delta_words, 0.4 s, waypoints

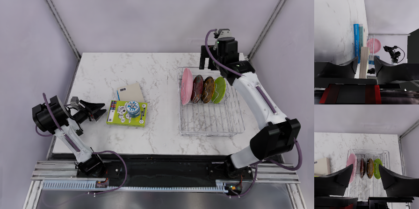R 239 638 600, -1 51 86, 100 1 1, 84. L -304 859 487, 65 10 76, 10 -99 5, 53. Camera 928, -1 86 51, 100 2 0

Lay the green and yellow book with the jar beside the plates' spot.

L right 4 down 8 near 14 tipnear 1 cw 2 tipright 3 close 1
